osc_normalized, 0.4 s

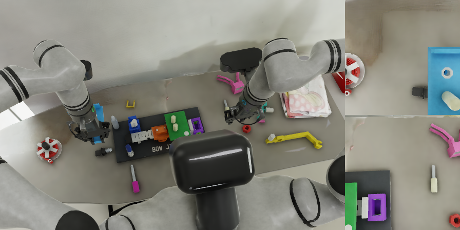R 281 -168 132, 17 1 -98, 3 -100 0, 29. L 295 221 136, -1 0 -100, 1 -100 0, 20. Camera -61 85 870, 47 -9 -88, -20 -98 0

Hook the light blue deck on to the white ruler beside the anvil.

[0.000, 0.000, 0.000, 0.000, 0.000, 0.000, 0.09, -0.178, -0.321, -0.001, 0.000, 0.000, 0.000, 1.00]
